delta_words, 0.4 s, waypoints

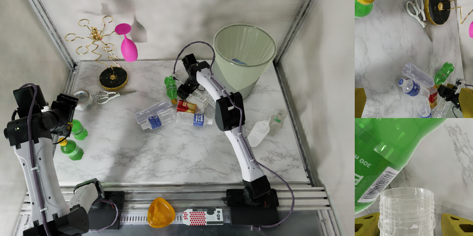R 35 930 692, -26 94 21, 61 -1 79, 50. L -361 649 395, 2 76 65, 31 -62 72, 78. Camera 951, 0 87 50, 100 1 0

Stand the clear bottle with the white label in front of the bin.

R left 1 up 3 tipaway 0 close 42 L right 0 tipaway 0 open 1
